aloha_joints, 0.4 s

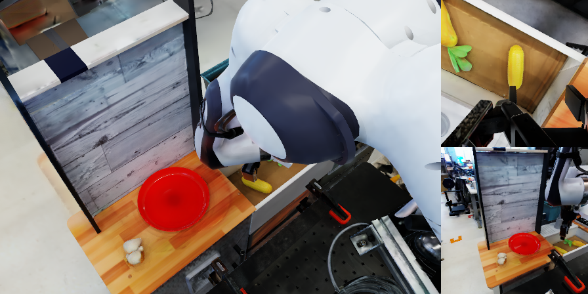R joints 11 52 -17 -118 32 164 -60, 520 -113 173, -3 -7 -100, -49 87 -5, 58. Camera 154 282 1038, 45 -34 -83, -61 -80 0
[0.194, 0.904, -0.296, -2.054, 0.554, 2.868, -1.051, 0.66]

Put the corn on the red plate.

[0.103, 1.082, -0.236, -1.893, 0.550, 2.937, -1.097, 0.66]
